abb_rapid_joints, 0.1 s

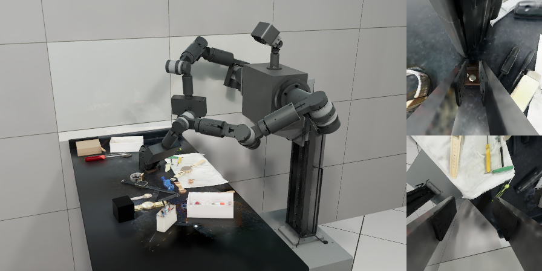R joints 18 99 143 51 -51 83 -7, 357 -132 153, -9 -14 -99, 82 -58 0, 50. L joints -145 -112 147 -39 -46 51 19, 569 -54 26, 27 -58 -77, -91 -42 -1, 15. Camera 946 1680 811, -32 -88 -34, -94 34 0
T_ROB_R: MoveAbsJ [17.5,98.9,142.7,50.9,-51.1,82.8,-6.7], vmax, fine, tool0;
T_ROB_R: g_MoveTo 49.7;
T_ROB_L: MoveAbsJ [-145.4,-112.1,146.6,-38.6,-46.3,50.9,18.9], vmax, fine, tool0;
T_ROB_L: g_MoveTo 15.2;

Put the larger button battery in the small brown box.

T_ROB_R: MoveAbsJ [17.3,98.9,142.5,51.0,-51.1,82.6,-6.5], vmax, fine, tool0;
T_ROB_R: g_MoveTo 50.4;
T_ROB_L: MoveAbsJ [-146.1,-111.8,146.6,-39.7,-46.5,52.0,18.3], vmax, fine, tool0;
T_ROB_L: g_MoveTo 15.5;
